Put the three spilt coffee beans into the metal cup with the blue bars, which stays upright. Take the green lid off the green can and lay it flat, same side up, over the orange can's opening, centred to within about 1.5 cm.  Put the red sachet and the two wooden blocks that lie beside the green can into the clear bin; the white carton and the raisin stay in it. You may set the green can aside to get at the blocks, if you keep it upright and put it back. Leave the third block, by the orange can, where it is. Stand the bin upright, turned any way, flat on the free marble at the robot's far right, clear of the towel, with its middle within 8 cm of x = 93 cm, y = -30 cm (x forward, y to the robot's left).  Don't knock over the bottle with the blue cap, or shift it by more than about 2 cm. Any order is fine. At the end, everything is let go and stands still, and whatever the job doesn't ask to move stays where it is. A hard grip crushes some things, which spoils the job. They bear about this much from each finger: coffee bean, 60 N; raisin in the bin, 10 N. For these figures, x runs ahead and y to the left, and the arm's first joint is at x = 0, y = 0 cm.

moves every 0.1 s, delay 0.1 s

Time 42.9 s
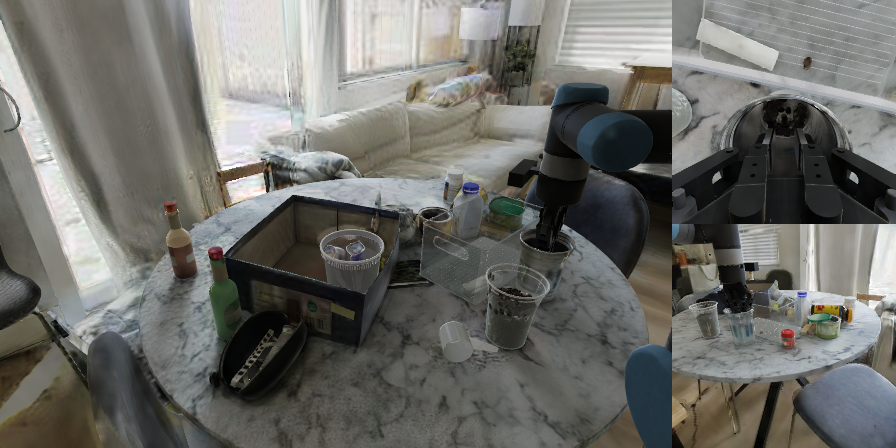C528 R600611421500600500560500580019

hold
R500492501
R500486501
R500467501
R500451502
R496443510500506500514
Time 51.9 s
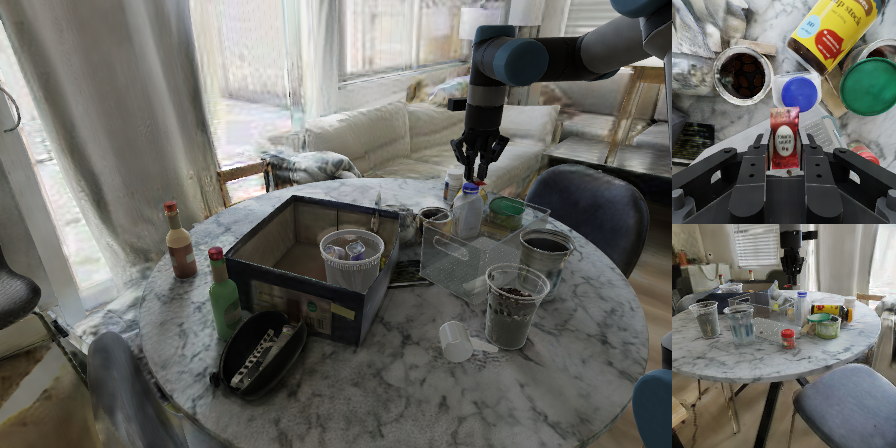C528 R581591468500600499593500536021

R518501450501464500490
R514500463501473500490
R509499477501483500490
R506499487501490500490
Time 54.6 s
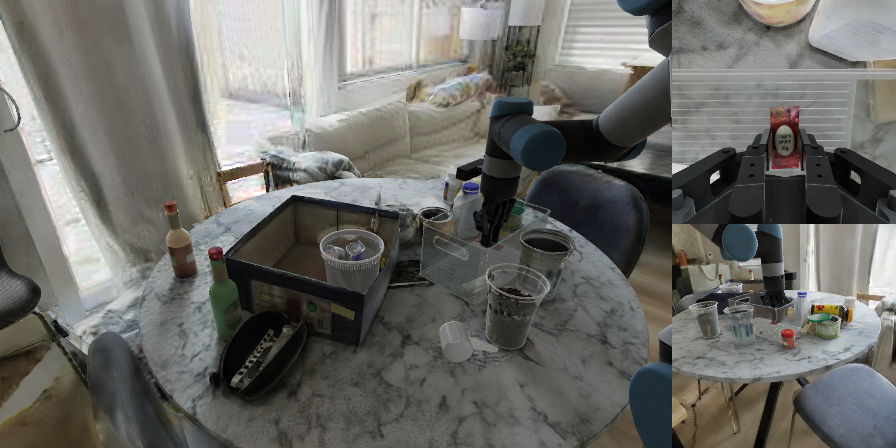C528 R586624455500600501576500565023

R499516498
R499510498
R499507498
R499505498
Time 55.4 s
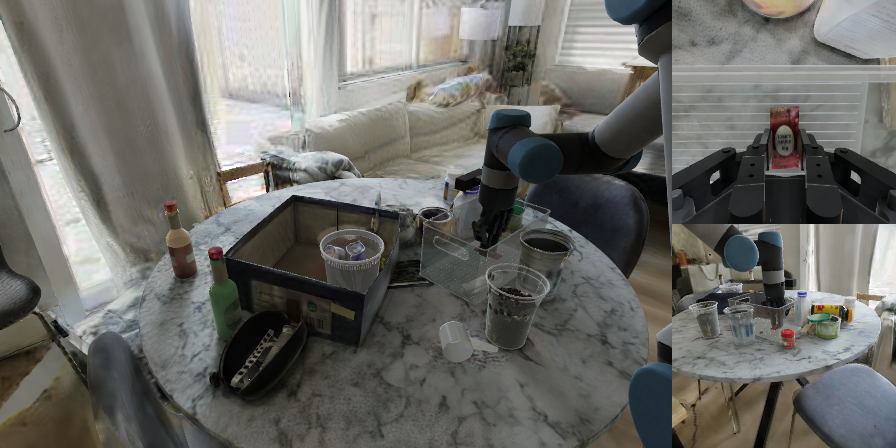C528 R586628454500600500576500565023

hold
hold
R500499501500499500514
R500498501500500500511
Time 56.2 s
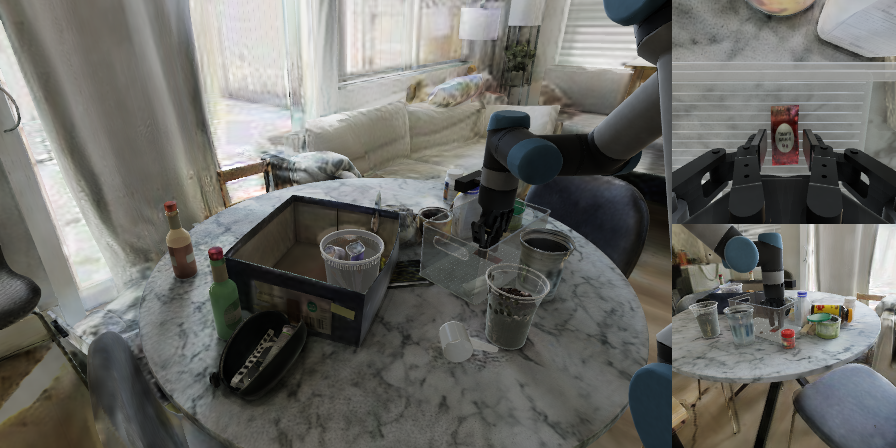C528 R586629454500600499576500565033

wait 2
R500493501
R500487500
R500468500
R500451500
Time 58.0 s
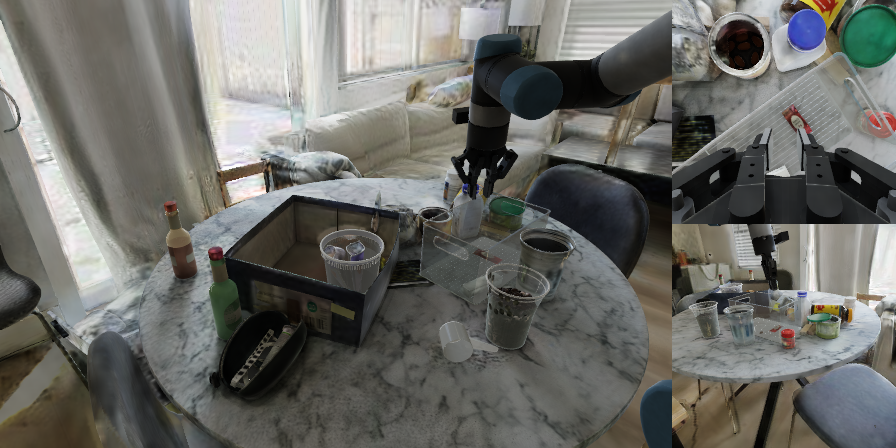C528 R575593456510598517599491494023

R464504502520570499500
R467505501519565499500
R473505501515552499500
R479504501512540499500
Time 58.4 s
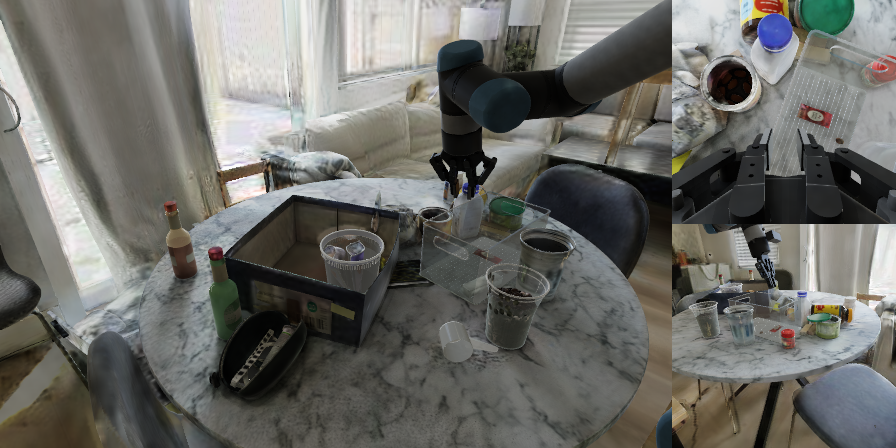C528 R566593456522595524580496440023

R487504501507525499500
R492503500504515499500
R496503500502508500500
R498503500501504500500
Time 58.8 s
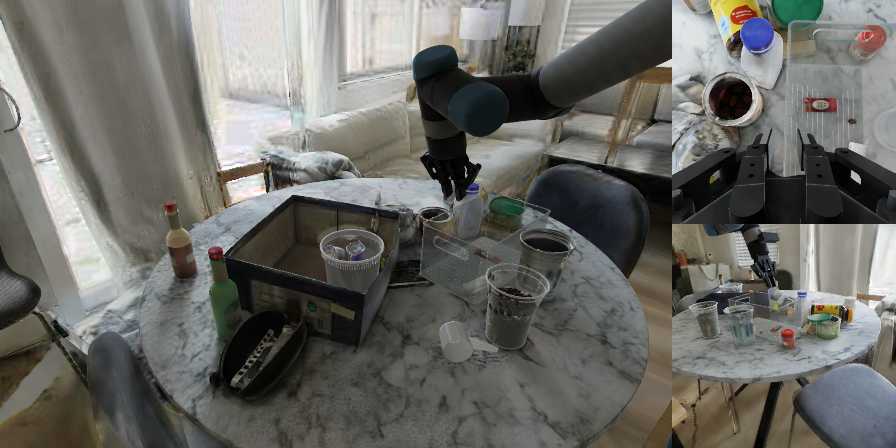C528 R563593456528593524566500425023

R499503500
R500503500
R500502500
hold
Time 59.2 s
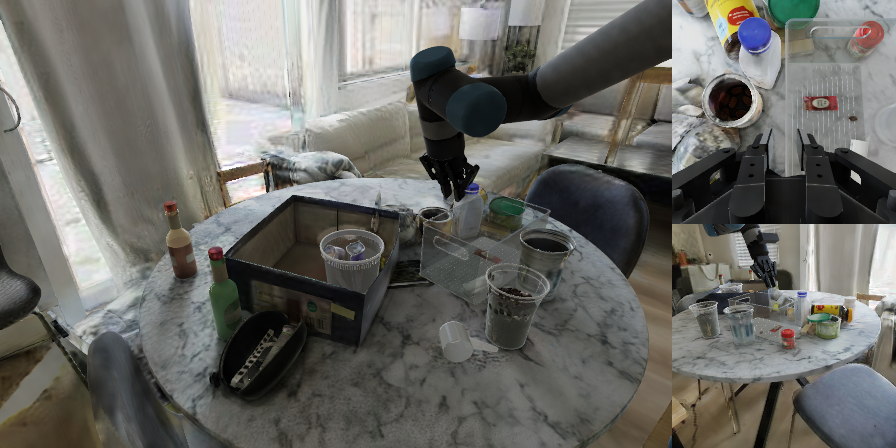C528 R563594456528593524565500424023

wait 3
R501504501
R503508502
R506518505
R509527507
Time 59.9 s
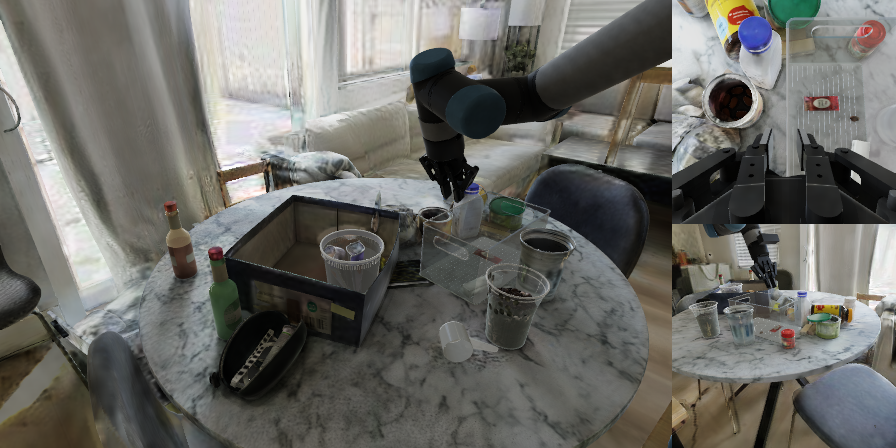C528 R563595456528593525565500424023

R512533508
R513537509
R511532507
R510527506
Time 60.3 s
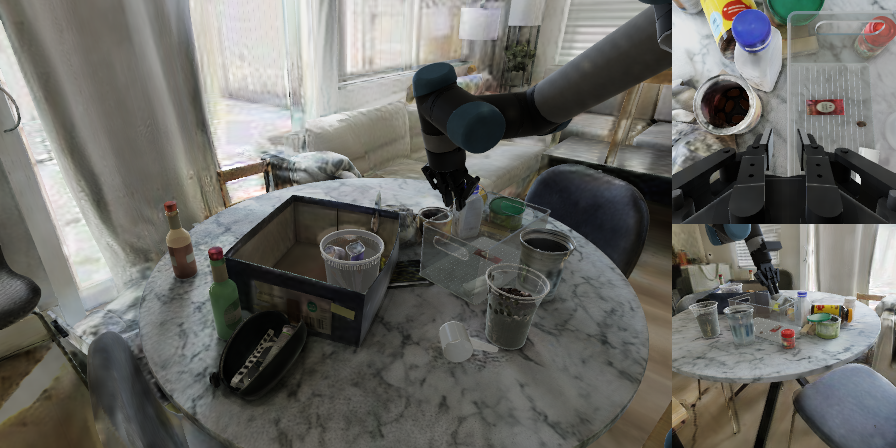C528 R565603459528593525565500424023

R507518503
R505511502
R503507500
R502504500
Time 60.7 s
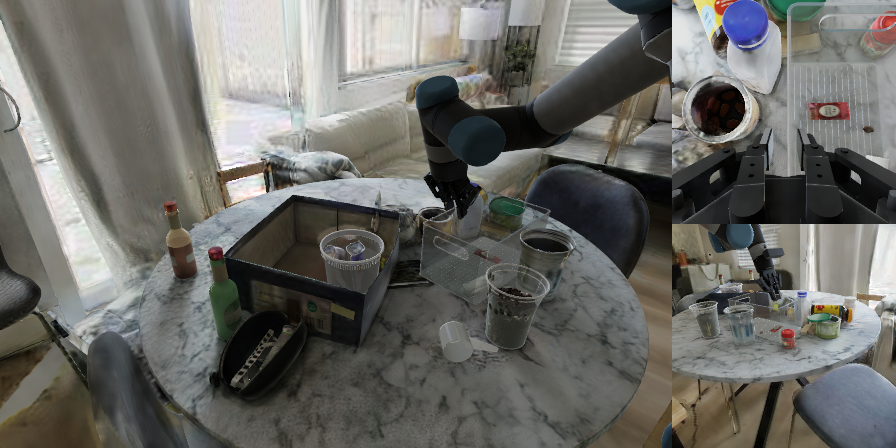C528 R567606460528593525565500424023

R501503499
R501502499
hold
R501501499500500500477
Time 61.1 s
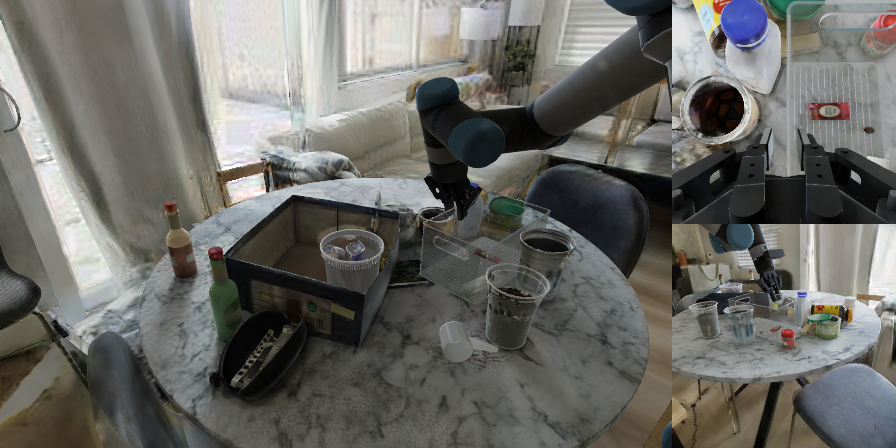C528 R567607460528593525565500424023

R501500500500500500477
R500500500500500500477
hold
R500499500500500500492
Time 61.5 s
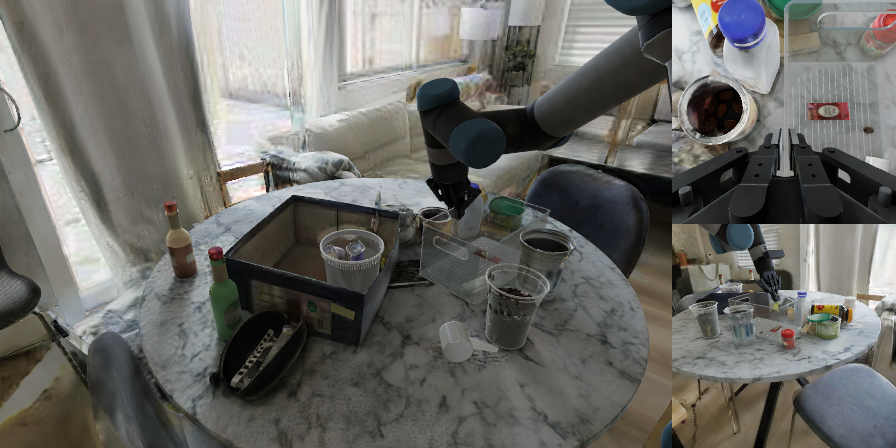C528 R567607460528593524565500424004

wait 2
R499493500
R497487500
R497472500
R496458500
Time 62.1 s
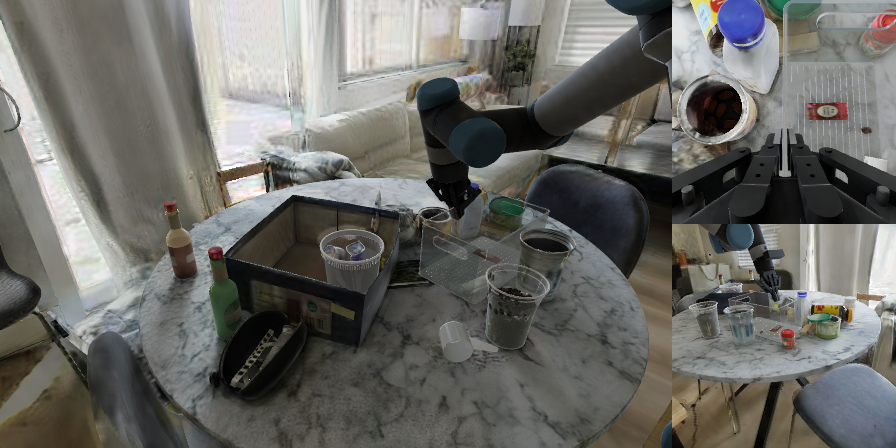C528 R567606459528593524565500424004

R496437501
R497421501
R497409501
R498401501
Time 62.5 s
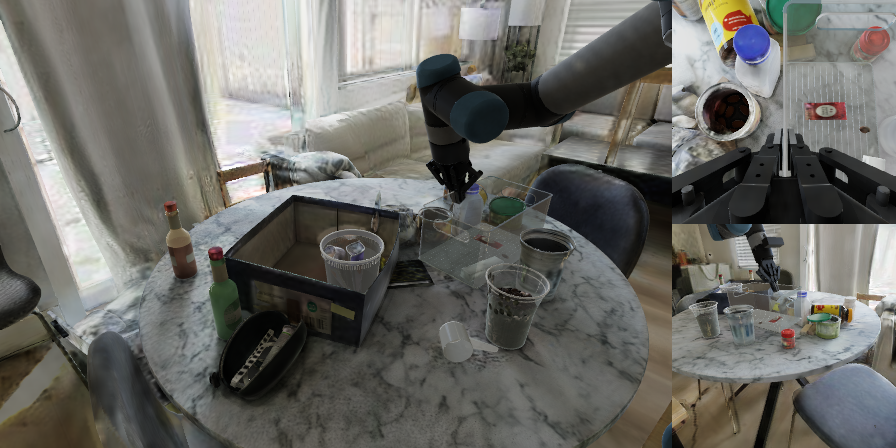C528 R566592459528593523565499424004

R495407507501494500496
R493415514501489500496
R485435530501477500496
R478451545501466500496
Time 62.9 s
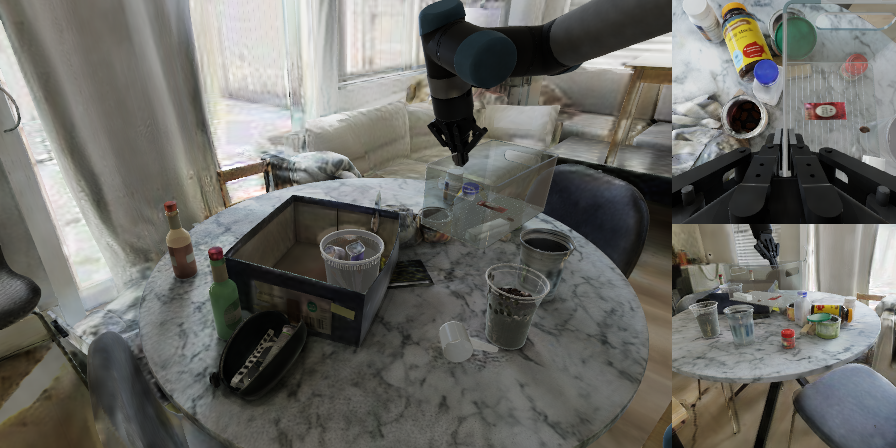C528 R565572461527593525569499428004

R470469564501452500496
R463483579501441500496
R458492590501432500496
R455497596501427501496
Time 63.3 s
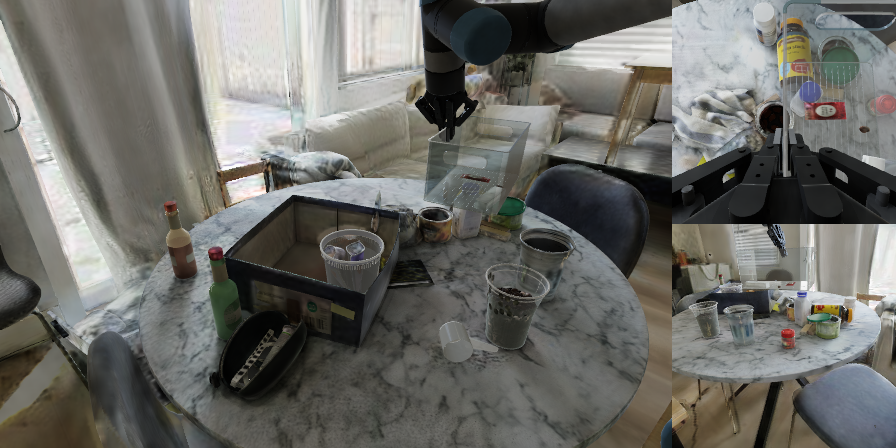C528 R558566476514593533592499461004

R454500599502425501496
R454501600502424501496
R454502600502424501496
R454502599502424500496
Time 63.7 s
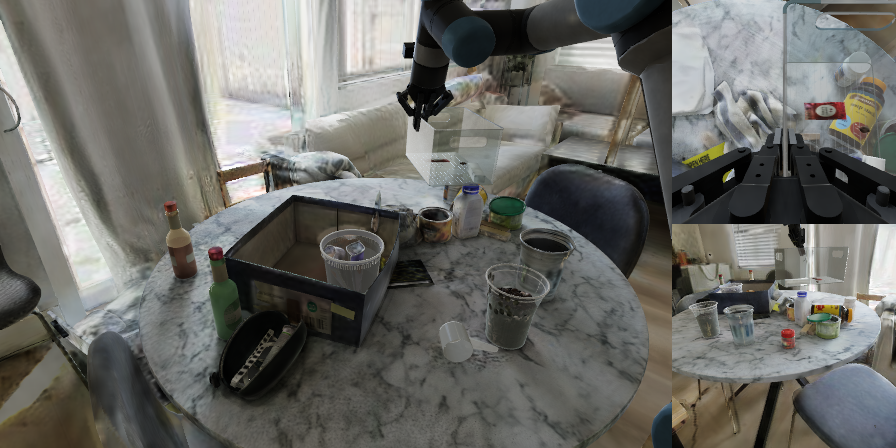C528 R546566500491593535597501523004

R458508591502430500496
R461515583502435501496
R469531566501448501496
R476545550501459501496
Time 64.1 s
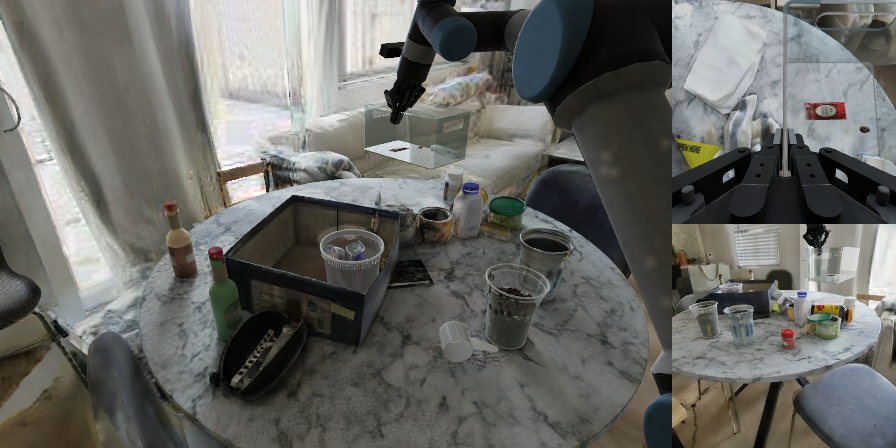C528 R536569522473593525569500572004

R485561531501473501496
R491573518501483500496
R495577509501491500496
R498578505501495500496
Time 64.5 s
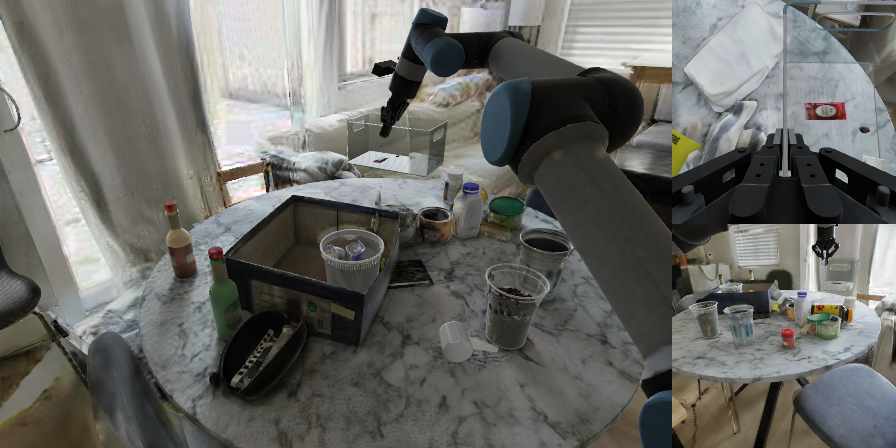C528 R532584529468593519551501586004

R499569502
R500560501
R500545500
R500534500
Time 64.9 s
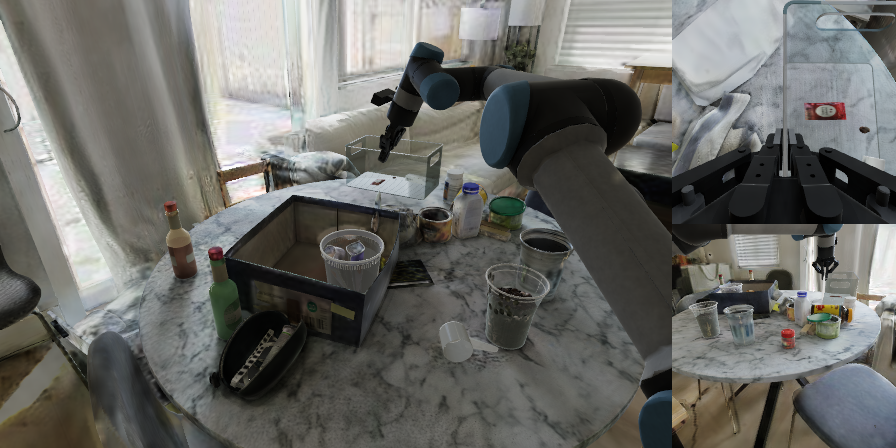C528 R532600530468593518550500587004

R500526501
R500520501
R500514501
R500509501
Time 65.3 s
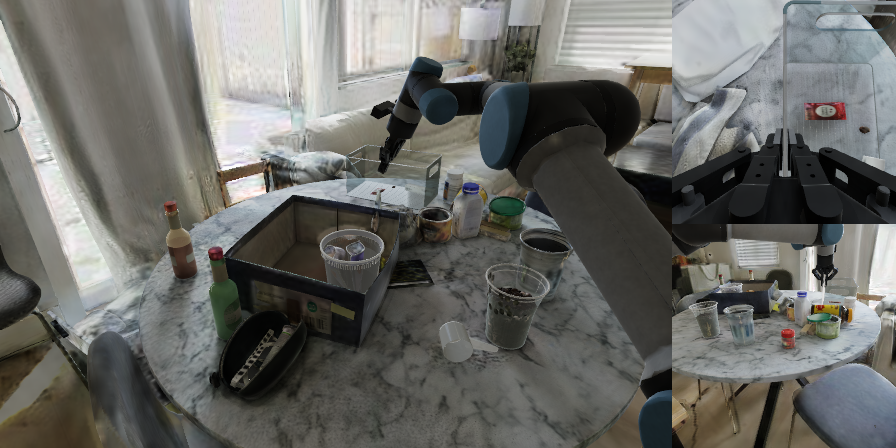C528 R532606530468593518550500587004

R500505501
R500503501
R500502500
hold
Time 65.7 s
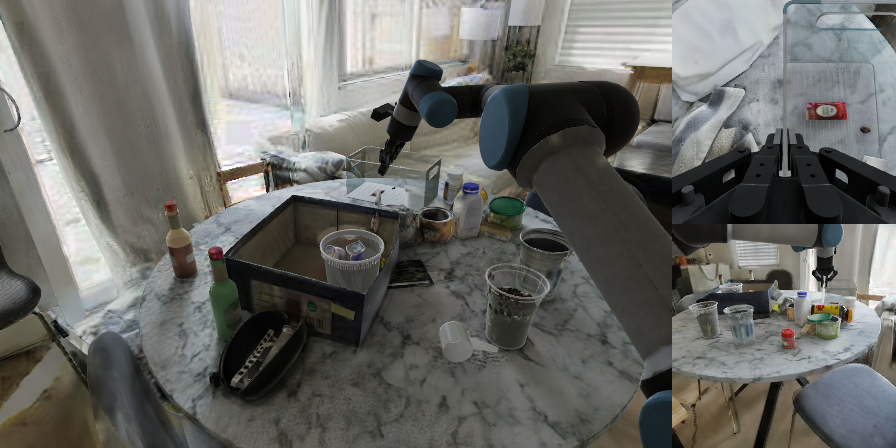C528 R532607530468593518549500587004

R500501500500500500522
R500500500500500500522
R500500500500500500522
R500500500500500500522
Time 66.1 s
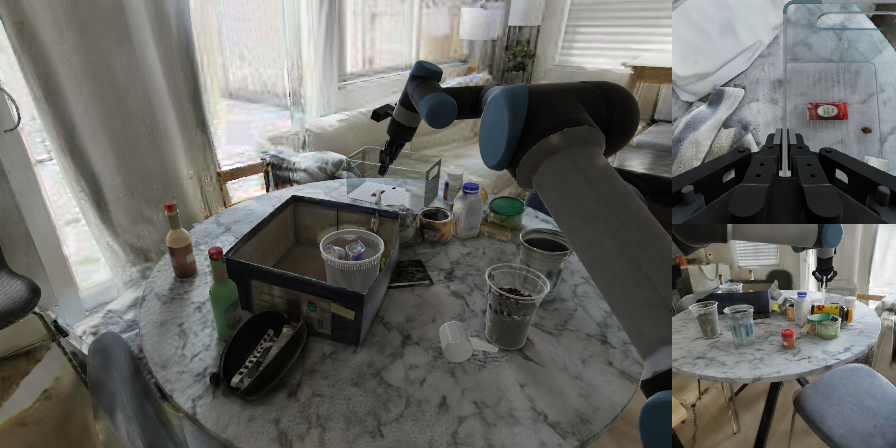C528 R532607530468593519549500587017

R500500500500500500509
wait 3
R502494499
R504489498
R509473494
R514458491
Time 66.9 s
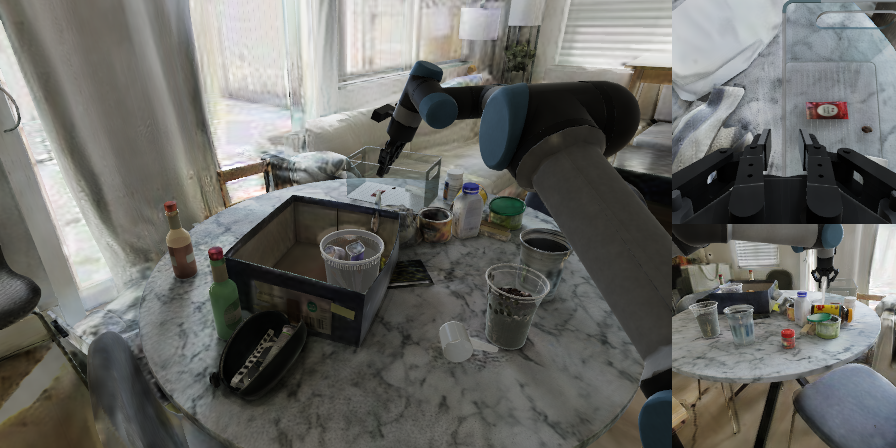C528 R532607530468593518549500587026

R523449487499507500540
R530446484497514501540
R543455480494530501540
R553466477491544502540
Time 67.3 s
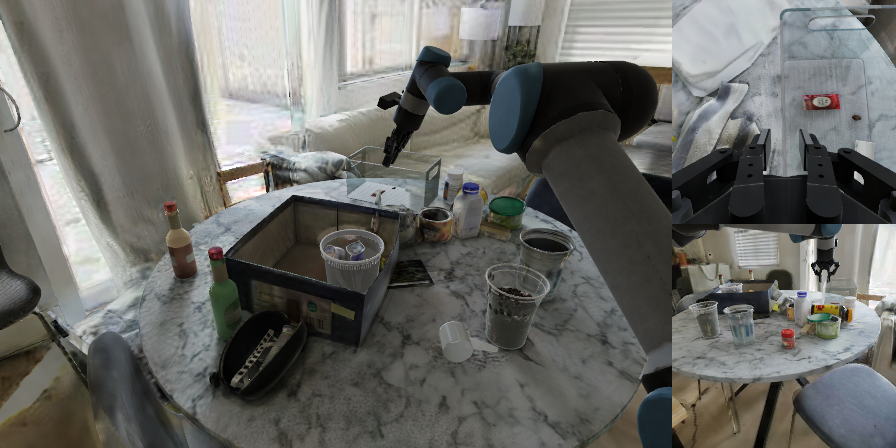C528 R538596527469593519555502583041

R561478475489557502540
R566486473488565503529
R569492472487570503519
R570495472487572503518
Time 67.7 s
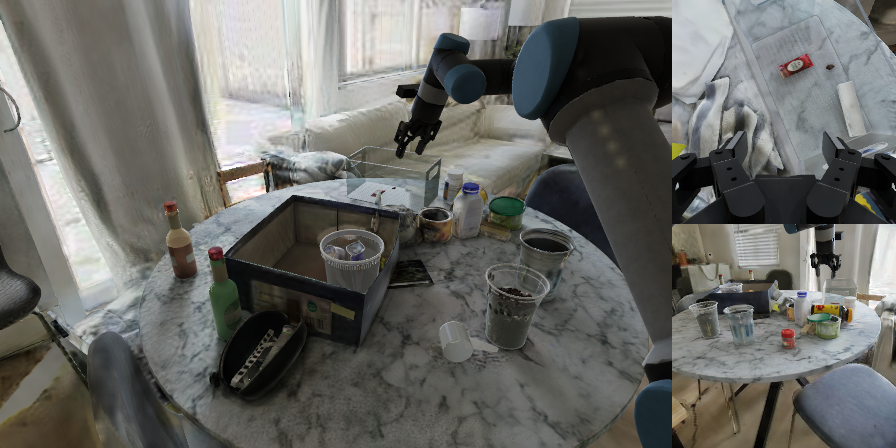C528 R552593521477595522587510548080

R571496472487573503505
R571497471486573502500
R571497471486573502500
R571498471486574502500
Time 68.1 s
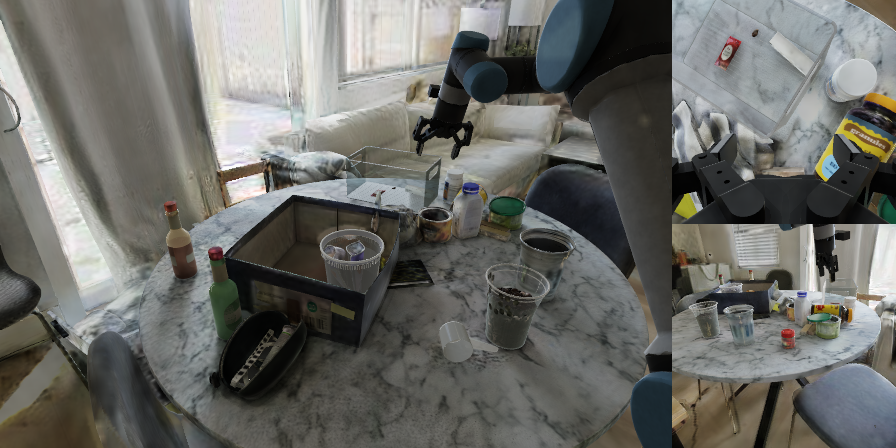C528 R569593515489597521598514488085

R571498471486574502500
R571498470486574502500
R572500468486574502500
R573501466486573502500
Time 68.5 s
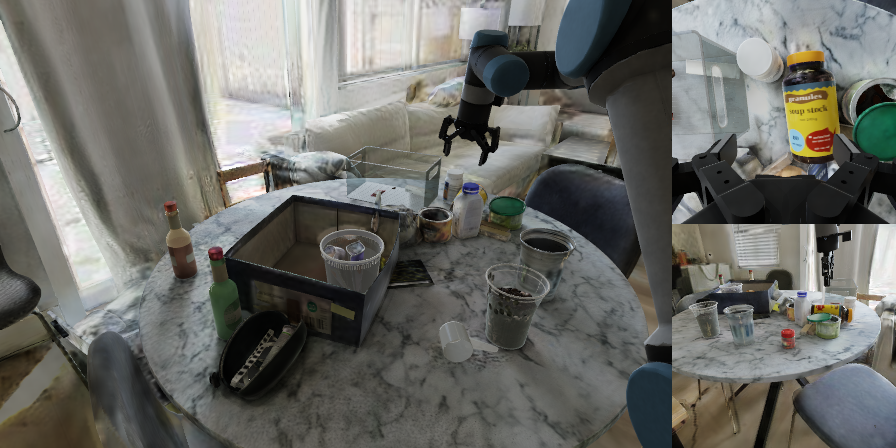C528 R586594508497599512573510432085

R570507462488565502500
R567512459489557502500
R557517459492541501500
R548520460495528501500
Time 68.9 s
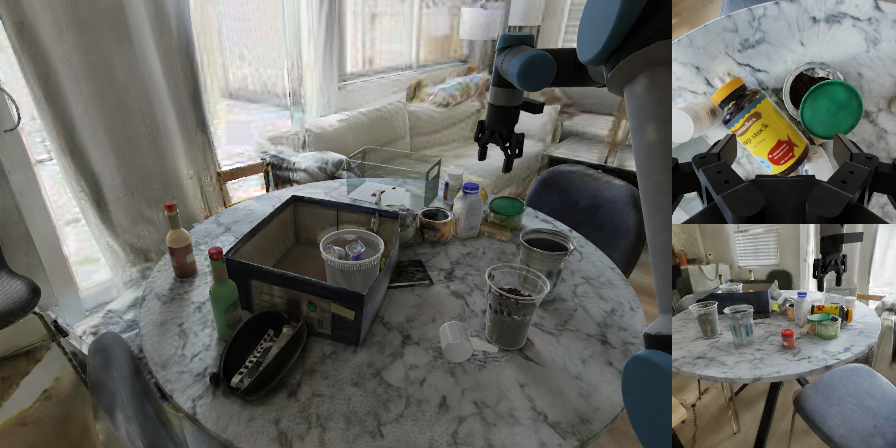C528 R603597500500600502528502404085

R535517467497517500500
R526514474499509500500
R516507483500505500500
R509503490
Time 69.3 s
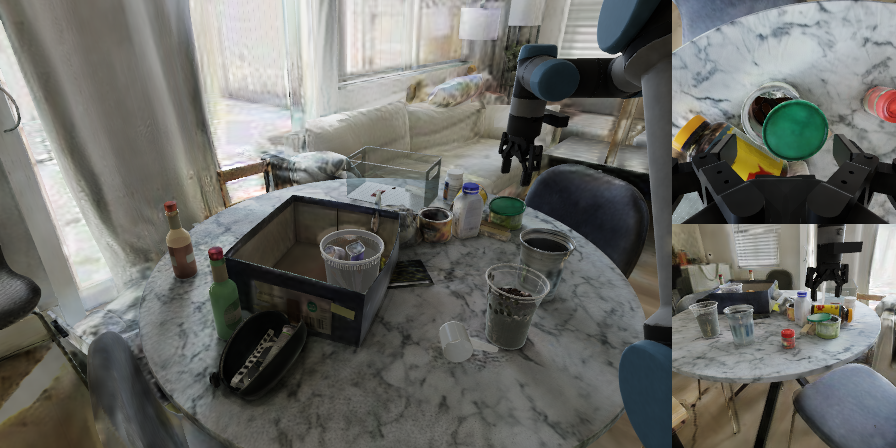C528 R611602492500600499515500401085

R505499495
R502497498
R501496499
R501495500
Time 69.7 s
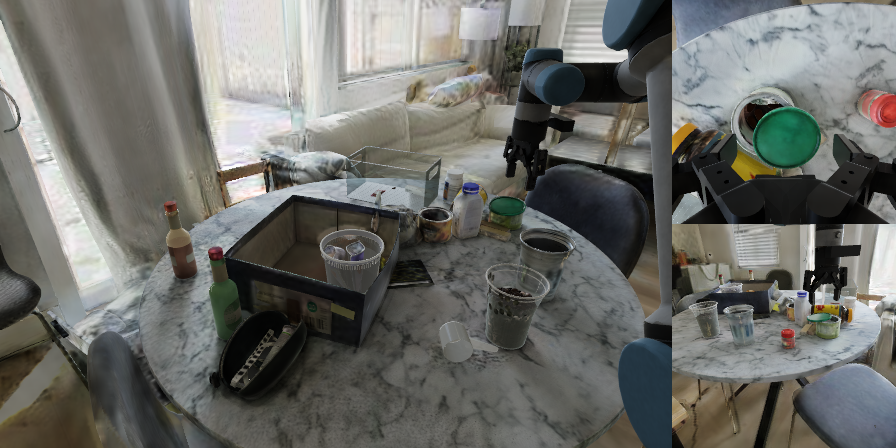C528 R612603491500600499514499401085

R500495500
R500496500
R500497500
hold
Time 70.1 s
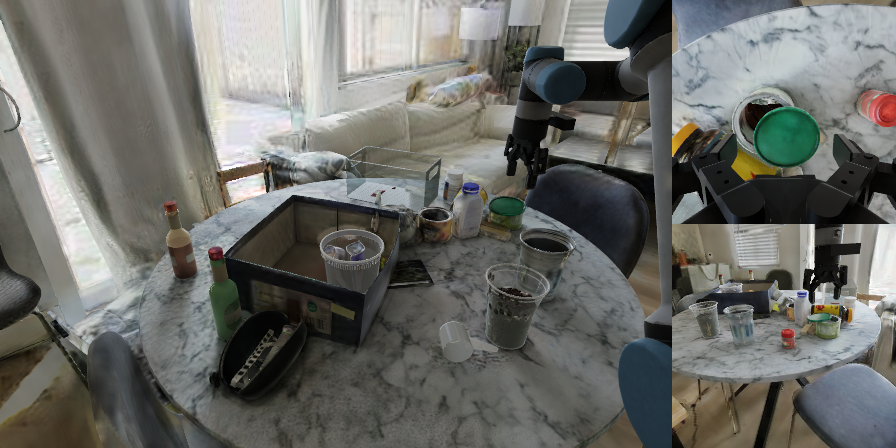C528 R613602491500600500514500401085

hold
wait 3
R502507500
R503512500
R507525500
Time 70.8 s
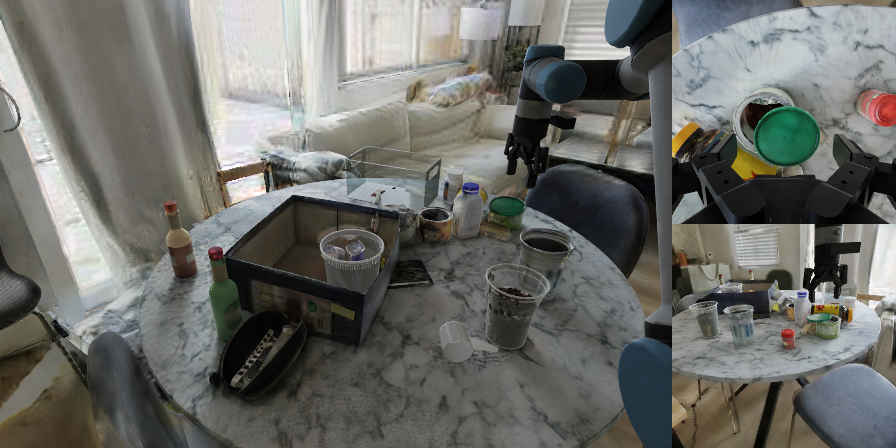C528 R613602491500600500514500401085

R509536500
R509540500
R507541500
R503537500
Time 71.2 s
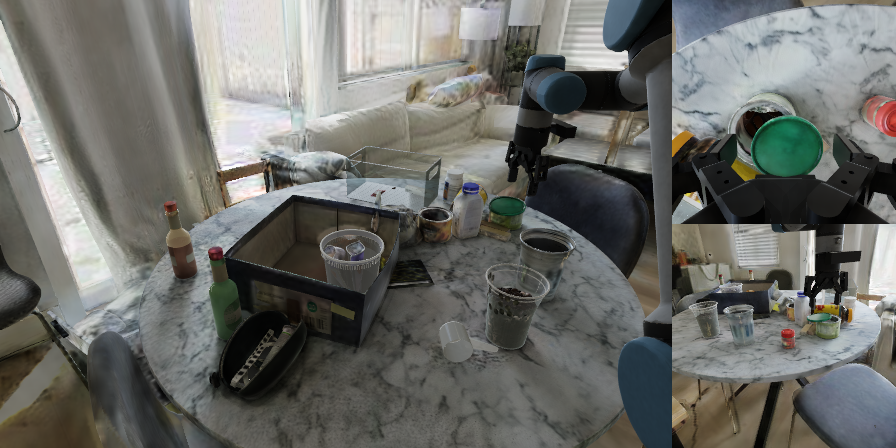C528 R615609491500600501514501401085

R500533499
R496525499
R493518498
R494513498
